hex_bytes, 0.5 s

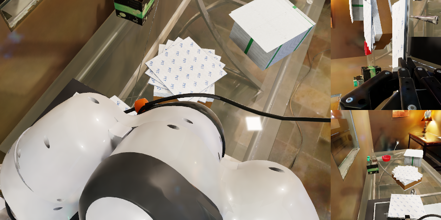R -155 704 235, 62 30 72, -17 95 -25, 6. Camera 801, 5 89 45, 100 -6 0

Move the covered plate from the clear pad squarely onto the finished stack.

9DA7DA8C2806E039CEFFF
